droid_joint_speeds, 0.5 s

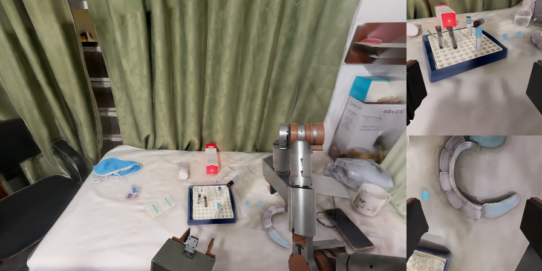R joints -53 107 100 -105 -43 130 54, 591 -272 146, 8 -22 -97, -95 -32 -1, 72. L joints -64 -112 151 -106 79 49 -45, 478 8 99, 87 -38 -31, -40 -92 -1, 72. Torso joints 387. Base. Head 0 32. Camera 144 1 681, 85 -1 -53, -1 -100 0

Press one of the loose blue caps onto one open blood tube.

[0.00, 0.00, 0.00, 0.00, 0.00, 0.00, 0.00, 0.00, 0.00, 0.00, 0.00, 0.00, 0.00, 0.00, 0.00, 0.00, 0.000, 0.048, 0.007, 0.007, 0.00, 0.00]
